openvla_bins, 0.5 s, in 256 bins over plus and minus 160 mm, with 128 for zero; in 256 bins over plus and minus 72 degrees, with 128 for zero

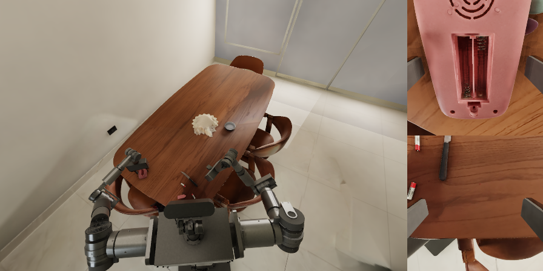R 45 273 1208, -28 39 88, 62 -62 48, 79. L -510 301 1400, 3 62 78, 98 -18 11, 80. Camera 1295, -3 -62 -78

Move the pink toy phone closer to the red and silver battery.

128 128 128 128 128 128 255 127 129 128 129 128 129 237
